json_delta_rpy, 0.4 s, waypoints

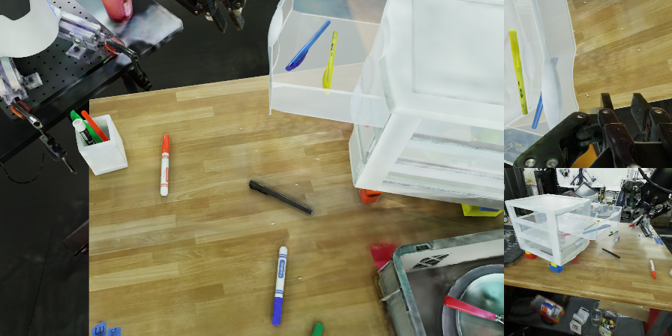R 477 182 282, 33 19 -93, -80 -47 -38, 21. Camera 860 -186 777, -32 35 -88, 73 68 1

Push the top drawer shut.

{"arm": {"position": {"x": 72.0, "y": 47.6, "z": -6.5}, "rotation": {"roll": -0.2, "pitch": 0.6, "yaw": 2.0}}}
